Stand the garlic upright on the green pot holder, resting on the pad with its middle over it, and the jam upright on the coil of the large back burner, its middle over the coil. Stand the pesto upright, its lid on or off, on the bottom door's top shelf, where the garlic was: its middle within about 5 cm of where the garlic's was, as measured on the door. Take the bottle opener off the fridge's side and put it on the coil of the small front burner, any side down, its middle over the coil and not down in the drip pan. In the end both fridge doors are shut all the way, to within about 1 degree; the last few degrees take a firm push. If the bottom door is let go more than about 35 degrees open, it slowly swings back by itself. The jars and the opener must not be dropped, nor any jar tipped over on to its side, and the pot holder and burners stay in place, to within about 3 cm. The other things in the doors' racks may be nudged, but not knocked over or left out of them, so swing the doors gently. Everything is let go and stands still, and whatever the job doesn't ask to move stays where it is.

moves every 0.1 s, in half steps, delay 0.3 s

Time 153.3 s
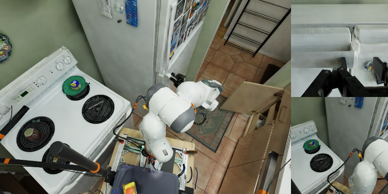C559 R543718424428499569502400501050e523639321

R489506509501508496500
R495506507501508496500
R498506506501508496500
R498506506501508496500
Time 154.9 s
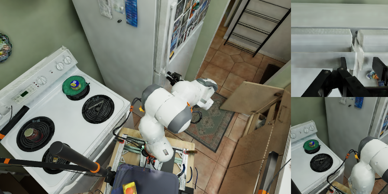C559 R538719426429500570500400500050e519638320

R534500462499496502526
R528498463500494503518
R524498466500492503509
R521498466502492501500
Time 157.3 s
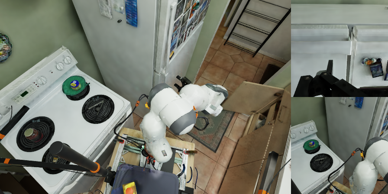C559 R549719416429499570501400500088e524639320

hold
hold
hold
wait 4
R497504500
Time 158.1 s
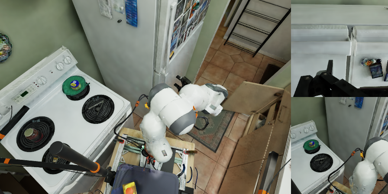C559 R549719416429499570500400500088e524639320

R498504499
hold
hold
hold
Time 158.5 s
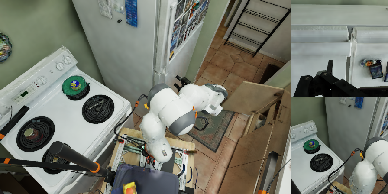C559 R548719415429499570501400500088e523639320

done
